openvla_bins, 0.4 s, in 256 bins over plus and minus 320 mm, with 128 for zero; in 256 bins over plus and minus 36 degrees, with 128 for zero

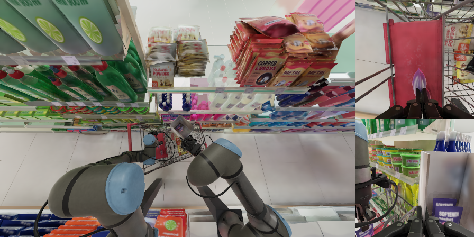R 29 155 800, -72 -58 39, 68 -70 21, 3. L -195 252 951, 0 34 94, 98 -18 6, 3. Camera 1011, 0 -34 -94

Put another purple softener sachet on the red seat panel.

128 128 128 128 128 128 0 125 137 133 128 128 126 0
